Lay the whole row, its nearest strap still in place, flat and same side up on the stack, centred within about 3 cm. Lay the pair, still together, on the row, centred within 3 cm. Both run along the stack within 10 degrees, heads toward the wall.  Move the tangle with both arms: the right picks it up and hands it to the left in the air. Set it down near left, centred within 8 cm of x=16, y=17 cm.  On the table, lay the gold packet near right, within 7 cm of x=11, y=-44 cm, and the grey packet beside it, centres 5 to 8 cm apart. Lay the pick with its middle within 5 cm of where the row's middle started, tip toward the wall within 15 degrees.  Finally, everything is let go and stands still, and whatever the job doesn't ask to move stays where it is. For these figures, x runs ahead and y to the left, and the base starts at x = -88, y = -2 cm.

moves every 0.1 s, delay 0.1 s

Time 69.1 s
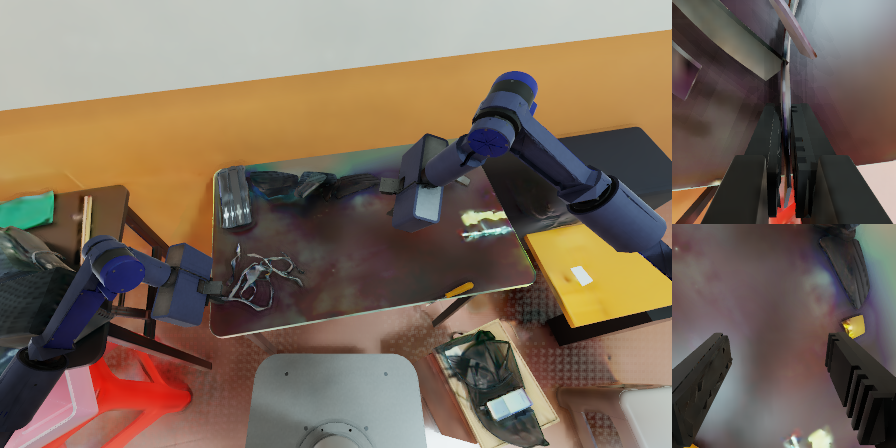C560 R529639341476593529520475595042e624602293 L433685303535594501502500400004e375641226 E500560

L500504500
L500503499
L500502499
L500503500
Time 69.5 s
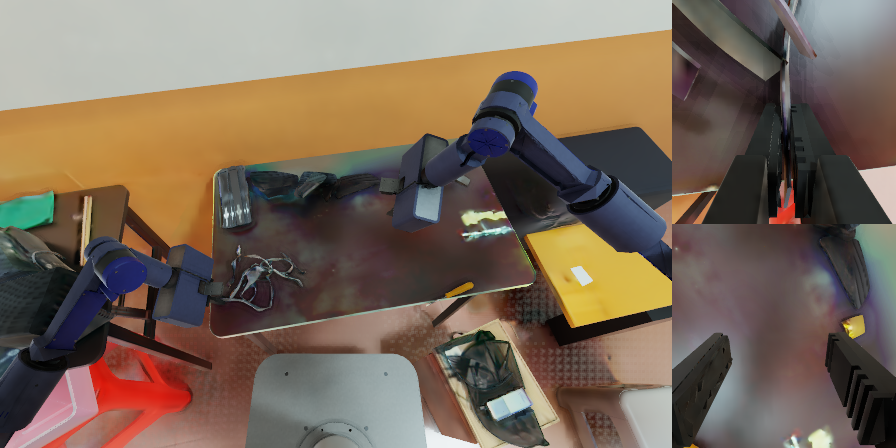C560 R529639341476593529520475595042e624602293 L433686303535594501502500400004e375641225 E500560

L500504500
L500503500
L500503500
L500500500
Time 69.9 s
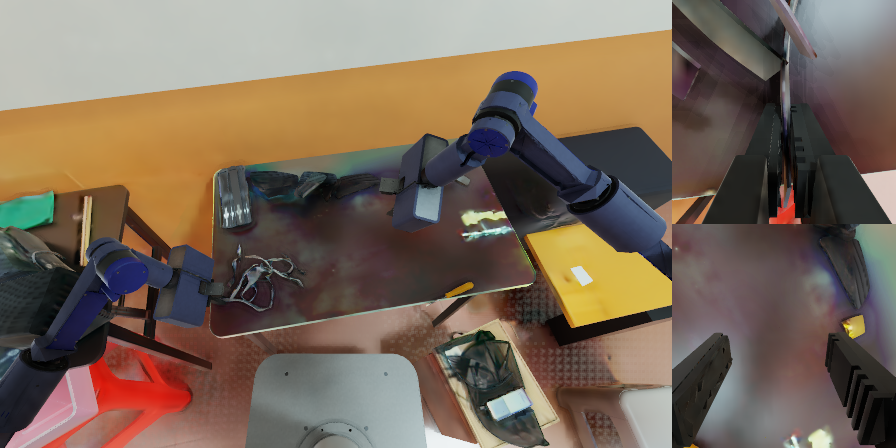C560 R529639341476593529520475595042e624602293 L433687303535594501502500400004e375641225 E500560

L500500500
hold
L500500499
L499499499
hold
L500500500500500500523
L501500500500500500523
L500500500500500500513
L500500500
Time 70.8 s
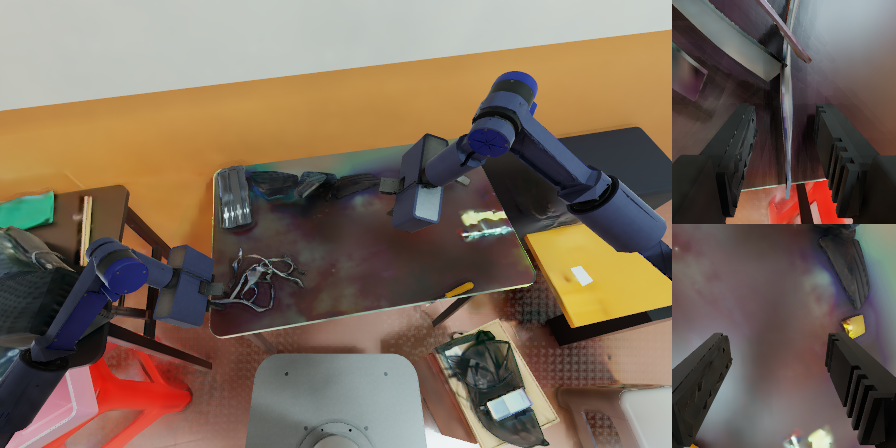C560 R529639341476593529520475595042e624602293 L433687303535594501502500400025e375641225 E500560

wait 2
L499497500
L497493500
L495486499
L493480500
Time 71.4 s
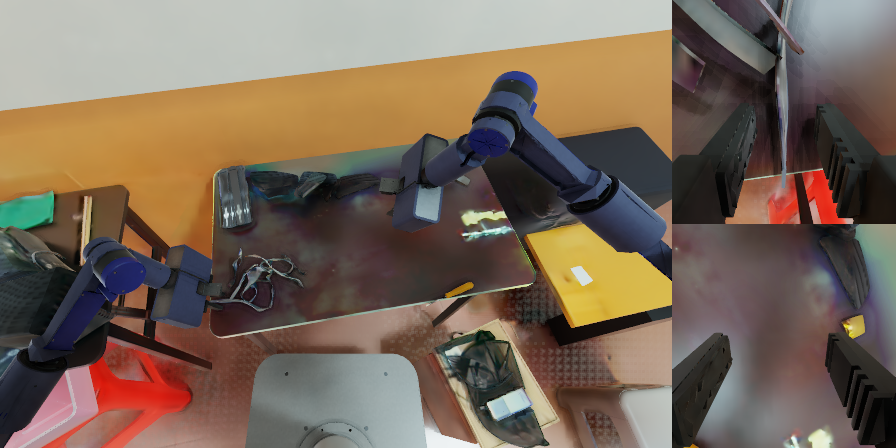C560 R529639341476593529520475595042e624602293 L432685302534594500502500400025e375641225 E500560

L488469500
L484459500
L486463501500500500540
L490471501500500500540
